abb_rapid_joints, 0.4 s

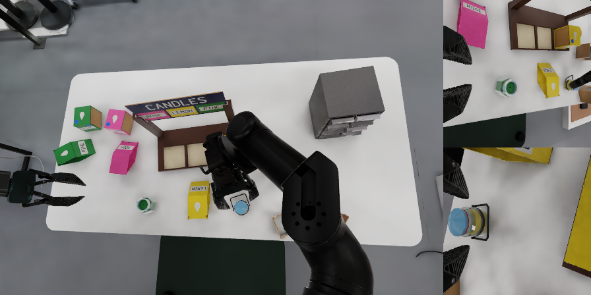R joints -81 -19 112 -59 -173 70 -71, 330 -132 41, -40 -14 -90, 35 -94 -1, 65. L joints 61 89 43 -105 35 -2 -61, 348 317 157, 2 -64 -77, -100 -4 0, 30. Camera 305 -201 861, 24 16 -96, 4 -99 -15
T_ROB_R: MoveAbsJ [-81.0,-19.4,112.0,-58.9,-172.6,70.3,-70.5], vmax, fine, tool0;
T_ROB_R: g_MoveTo 65.3;
T_ROB_L: MoveAbsJ [61.2,88.7,42.7,-105.1,35.3,-1.9,-61.4], vmax, fine, tool0;
T_ROB_L: g_MoveTo 29.7;

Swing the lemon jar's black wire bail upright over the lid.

T_ROB_R: MoveAbsJ [-78.8,-16.6,111.9,-53.4,-170.3,72.5,-68.9], vmax, fine, tool0;
T_ROB_R: g_MoveTo 65.6;
T_ROB_L: g_MoveTo 30.0;
